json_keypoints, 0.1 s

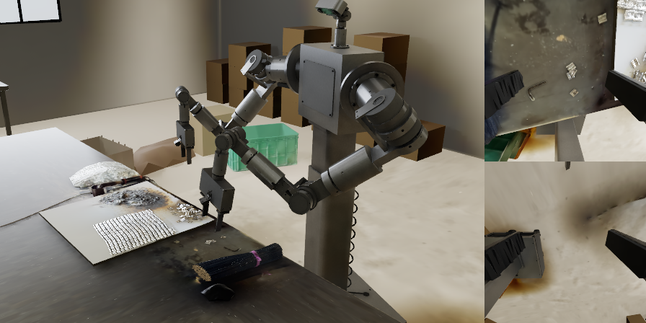R 414 -540 70, -1 -1 -100, 2 -100 1, 96. L 496 143 77, 13 -11 -99, 16 -98 13, 96. Camera 944 1675 877, -32 -88 -34, -94 34 0
{"right": {"points": [415.0, -539.2, 190.1, 413.2, -482.1, 69.7, 415.4, -597.9, 70.4]}, "left": {"points": [480.7, 156.2, 194.9, 505.6, 86.1, 84.3, 486.5, 199.3, 69.0]}}

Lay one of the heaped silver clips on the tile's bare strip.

{"left": {"points": [485.1, 148.2, 181.4, 507.6, 101.0, 67.2, 489.3, 172.2, 58.3]}}
